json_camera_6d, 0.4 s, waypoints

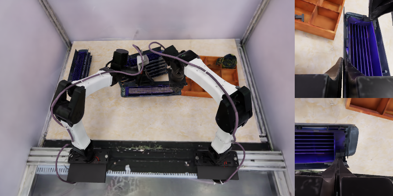R 134 -42 917, 2 22 98, 99 -10 0, 0. L 26 -81 949, 97 12 20, 5 72 -69, 4. Camera 956, -6 -48 -88
{"right": {"position": [0.134, -0.042, 0.917], "rotation": [-0.098, -0.971, 0.217, 0.995, -0.100, -0.001], "gripper": 0.000}, "left": {"position": [0.026, -0.081, 0.949], "rotation": [0.232, -0.680, -0.696, 0.055, 0.723, -0.689], "gripper": 0.004}}

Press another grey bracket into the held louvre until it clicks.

{"right": {"position": [0.139, -0.075, 0.873], "rotation": [-0.094, -0.987, 0.127, 0.996, -0.093, 0.016], "gripper": 0.000}, "left": {"position": [0.025, -0.081, 0.950], "rotation": [0.237, -0.684, -0.689, 0.060, 0.719, -0.693], "gripper": 0.000}}
